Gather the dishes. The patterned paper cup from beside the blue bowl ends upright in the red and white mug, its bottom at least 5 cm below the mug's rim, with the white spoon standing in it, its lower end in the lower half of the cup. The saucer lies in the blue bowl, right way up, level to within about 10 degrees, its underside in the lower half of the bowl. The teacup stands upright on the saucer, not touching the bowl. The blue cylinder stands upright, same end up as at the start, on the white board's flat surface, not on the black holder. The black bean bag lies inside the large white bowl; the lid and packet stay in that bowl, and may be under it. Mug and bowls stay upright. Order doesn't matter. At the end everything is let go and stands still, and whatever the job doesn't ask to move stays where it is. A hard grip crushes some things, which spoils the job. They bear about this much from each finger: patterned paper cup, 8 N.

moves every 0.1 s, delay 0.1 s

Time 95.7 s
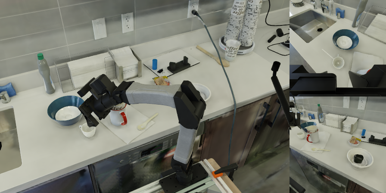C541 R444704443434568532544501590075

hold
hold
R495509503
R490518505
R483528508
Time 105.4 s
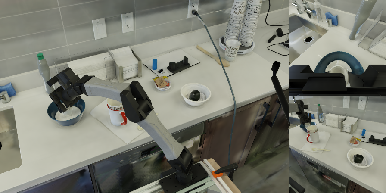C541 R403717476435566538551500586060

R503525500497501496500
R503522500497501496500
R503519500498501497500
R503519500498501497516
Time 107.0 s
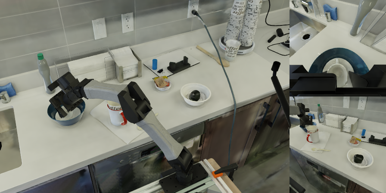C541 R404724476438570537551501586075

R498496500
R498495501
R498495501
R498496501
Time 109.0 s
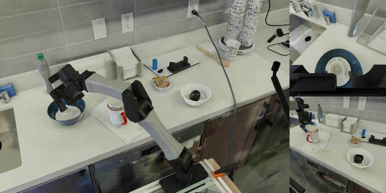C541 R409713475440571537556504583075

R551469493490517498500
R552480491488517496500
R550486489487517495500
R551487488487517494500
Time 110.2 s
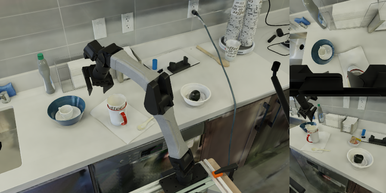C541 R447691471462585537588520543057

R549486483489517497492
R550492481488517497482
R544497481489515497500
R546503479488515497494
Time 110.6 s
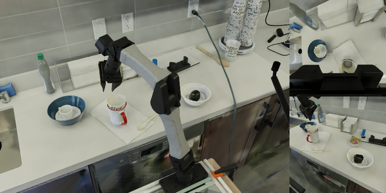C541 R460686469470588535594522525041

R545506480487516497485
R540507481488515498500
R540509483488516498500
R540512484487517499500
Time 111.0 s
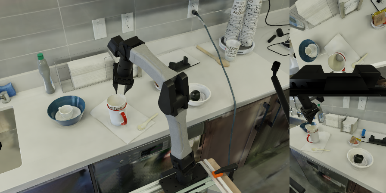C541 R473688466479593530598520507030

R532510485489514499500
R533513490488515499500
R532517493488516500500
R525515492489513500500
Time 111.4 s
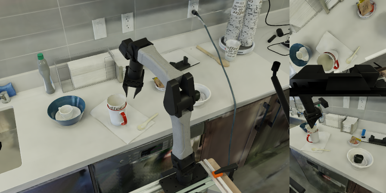C541 R484692465485596524598518488029

R526519497489514500500
R524520502489515500500
R519519501491512501500
R521523506490515500500
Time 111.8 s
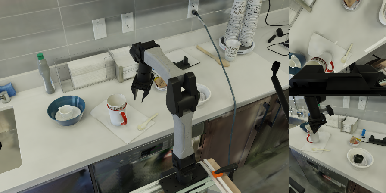C541 R493698466490598515595514471029

R519529509489515500500
R515528508489513500500
R515529509489513500500
R513525507491511500500
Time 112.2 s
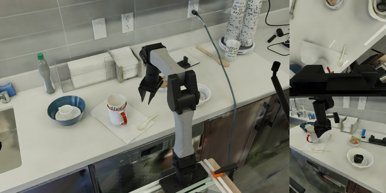C541 R500704469493599508589510455029

R512522506492511500500
R511521505492509500500
R507518503493507501500
R505516501494506501500
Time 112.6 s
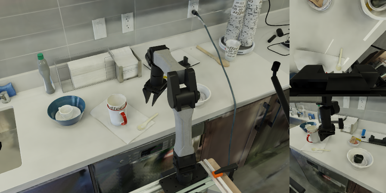C541 R504710472495600502584506445029

R504513500495505501500
R504513499495505501500
R505513500494505500500
R505514500494505500500
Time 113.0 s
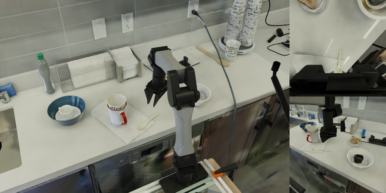C541 R506712474495600500581505441029

R505514500494504500500
R503510499495503501500
R502507498497502501500
R500505497497501501500
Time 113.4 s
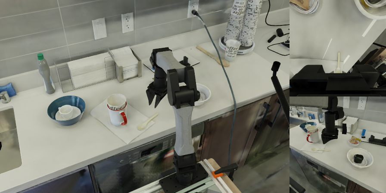C541 R508714474495600497579502438029

R499505497
R499505497
R499505497
R500505497
R500504497
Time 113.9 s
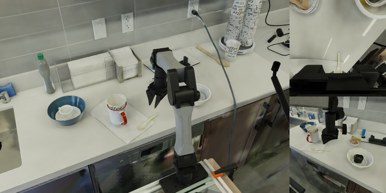C541 R507715474495600496578502438029

R500503498
R500502499
hold
hold
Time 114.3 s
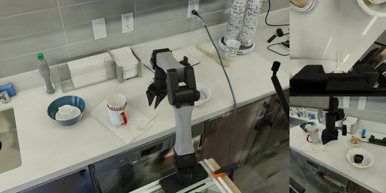C541 R507716474494600495578501437029

hold
hold
R503510502
R505520505
R507528507501501500500
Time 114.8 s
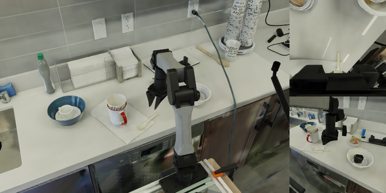C541 R508717473494600494578501437029

R506528510
R504523511503499500500
R502518513504498500500
R501515512504498500500
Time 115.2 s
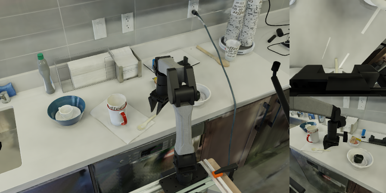C541 R510726474495600492576499435029

R502513509503498500500
R503511507502498500500
R503510506502498500500
R503509506502497500500
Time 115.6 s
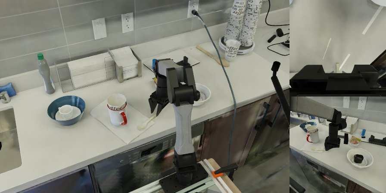C541 R510730476494600494576500435029

R502508505502497500500
R502508504502497500500
R502507503502497500500
R502505502
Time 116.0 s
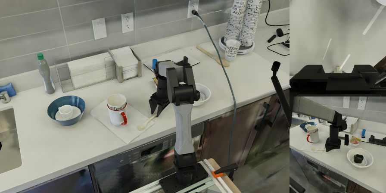C541 R511732477494600494576501435029

R502502503
R501501503
R501501502
hold
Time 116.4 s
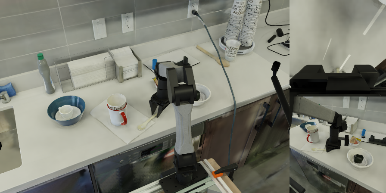C541 R511733477494600495576501435029

hold
hold
hold
R501500502
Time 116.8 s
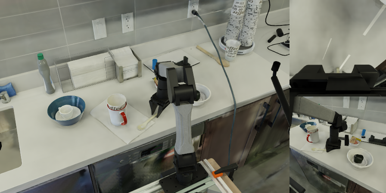C541 R511733477494600495577502437029

R501500502
R501500502
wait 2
R500500502500500499471
R500500502500501499471
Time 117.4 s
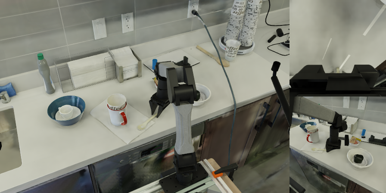C541 R511733477494600494578501437023

R499500503501501500484
R498500502501501501493
R498500502501501501493
R498500502501501500493
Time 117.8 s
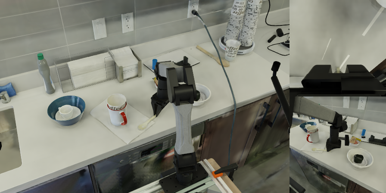C541 R511733477495600494577500437009

R498500502
R498500502
R499500502
hold
R499500502
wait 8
R500490501
R500479501
R499469501503498501493
R499460497504496501493
R498463488507492500493
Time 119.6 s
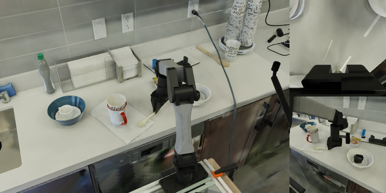C541 R511730481494600499577504436009

R497465482510489500493
R495467481515486499493
R495473482517484499493
R496478486518484498493
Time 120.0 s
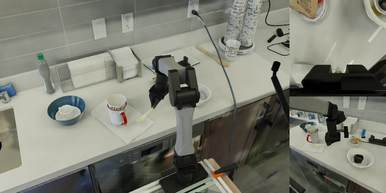C541 R508721480491598515582516445009

R497481489519484498493
R498480491520484498493
R498478490521483498493
R498474489522483498493
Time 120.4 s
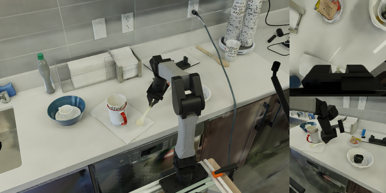C541 R505716478487593534588527460009

R497473488522483497493
R497471486521483497493
R498471485521483496493
R500469482520484496493
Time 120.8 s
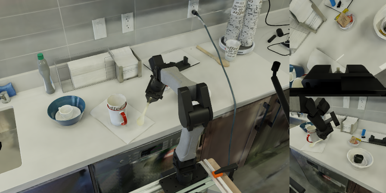C541 R502708477479582553592535481009

R500468479520484495493
R500466477520484495493
R501466475520484495493
R502465473520484494493
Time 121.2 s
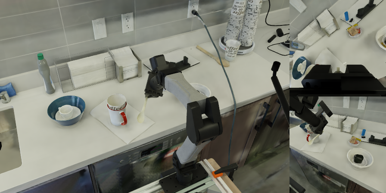C541 R500697473472569566593538500009

R502464471519484494493
R501463470519484494493
R501464469518484494493
R501465469518485493493
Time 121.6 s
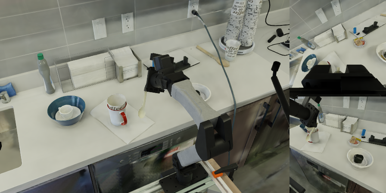C541 R499682467462552577591534522009

R499465469518484493493
R494464473519484493493
R490461478520484494493
R479463488521483494493
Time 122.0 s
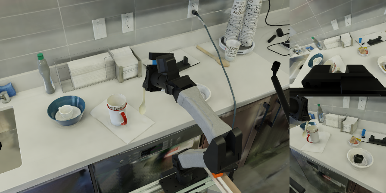C541 R497671460452537580588526540009

R471465496521484494493
R466476506518486494493
R465484514515489494493
R467490520513492494493
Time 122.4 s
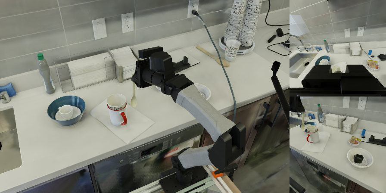C541 R485663460439524575579516559009

R481490513510496495493
R482490513510497496493
R484489513509497497493
R481491515508497497493
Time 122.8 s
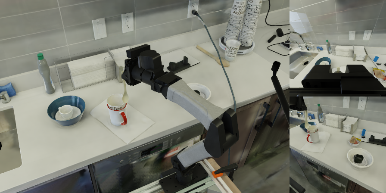C541 R475663466435521573576509565009

R483495513506497496493
R488496508505498496493
R492494505505498496493
R495492504505499497493
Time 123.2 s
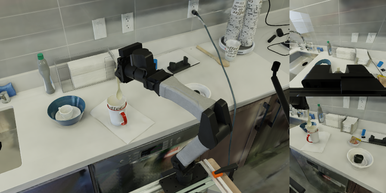C541 R468664471433519572574506567009

R496493504504499497493
R497496503503499496493
R497497503503499496493
R497498502503499496493
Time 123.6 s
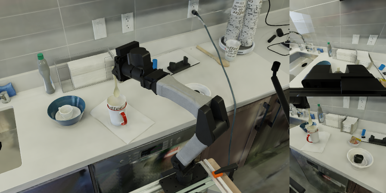C541 R465663473432517572573505568009

R497498502502499496493
R499498501502499496493
R501497499502499496493
R503496497502499496493
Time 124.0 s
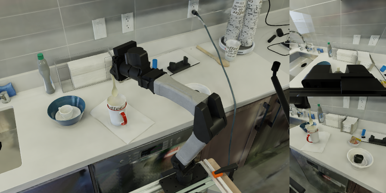C541 R463664475432517571573504568009

R504496496502499496493
R504497496502499496493
R504497496501499496493
R504499496501500497493
